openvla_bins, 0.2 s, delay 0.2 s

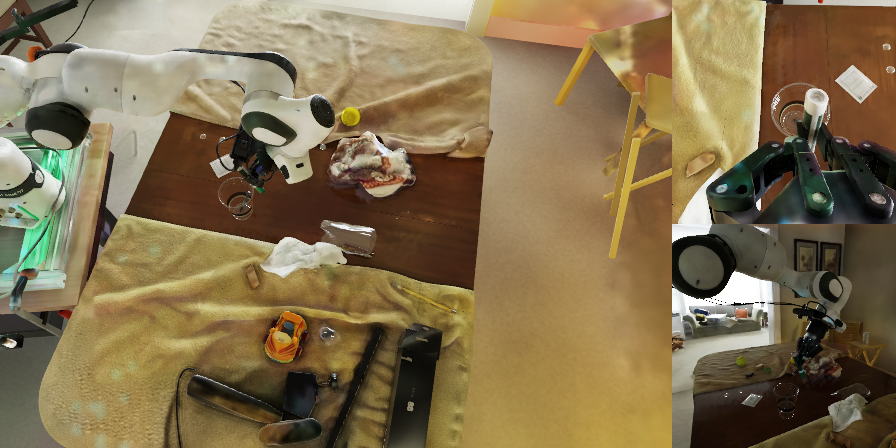R -215 -122 1231, -56 29 78, 18 -87 45, 17. Camera 1252, 0 -46 -89

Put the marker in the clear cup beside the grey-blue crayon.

111 128 133 128 128 128 0
